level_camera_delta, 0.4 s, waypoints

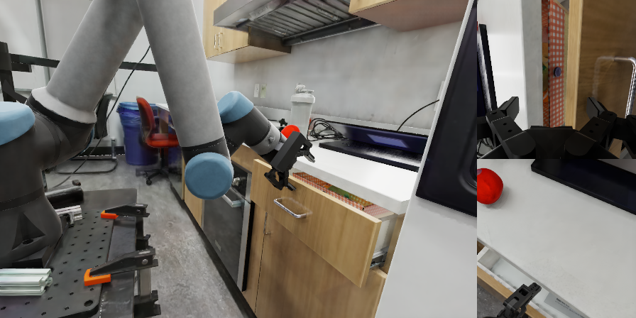R 189 192 607, 71 59 38, -52 81 -27, 85. Camera 175, 2 26 97, 100 -7 0

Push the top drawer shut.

R535498519500500499501
